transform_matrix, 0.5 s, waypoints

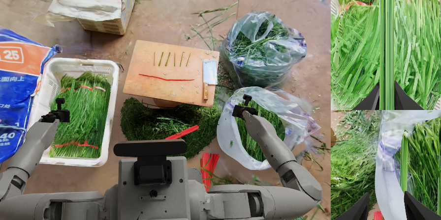R 491 -489 -13, 42 0 -91, -29 -95 -13, 44. L 529 537 -8, 50 -6 -87, -12 -99 0, 17. Camera 40 -33 1367, 33 -1 -94, -5 -100 0
right matrix: 0.861 -0.293 0.416 0.491 -0.321 -0.947 -0.003 -0.489 0.395 -0.131 -0.909 -0.013; gripper: 0.044
left matrix: 0.860 -0.121 0.497 0.529 -0.103 -0.993 -0.063 0.537 0.500 0.003 -0.866 -0.008; gripper: 0.017

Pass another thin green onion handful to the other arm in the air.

right matrix: 0.860 -0.322 0.396 0.490 -0.308 -0.946 -0.099 -0.518 0.407 -0.037 -0.913 -0.062
left matrix: 0.859 -0.117 0.499 0.536 -0.100 -0.993 -0.062 0.574 0.503 0.004 -0.864 -0.078; gripper: 0.012
